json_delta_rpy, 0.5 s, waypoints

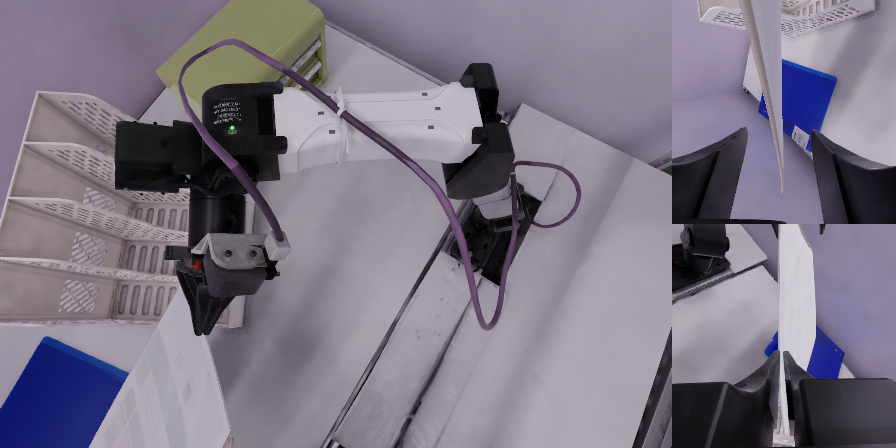R 274 106 316, -51 84 -21, 61 52 59, 4. L 170 276 322, 79 -28 -54, -61 -29 -74, 60. Camera 150 21 736, 14 -21 -97, -85 -53 -1

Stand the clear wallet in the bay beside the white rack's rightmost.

{"right": {"position": {"x": -6.1, "y": -4.8, "z": 4.0}, "rotation": {"roll": 0.0, "pitch": 0.3, "yaw": 0.1}, "grip": 0.00}, "left": {"position": {"x": 10.5, "y": -4.1, "z": -0.7}, "rotation": {"roll": -0.6, "pitch": -1.1, "yaw": 0.4}, "grip": 0.00}}
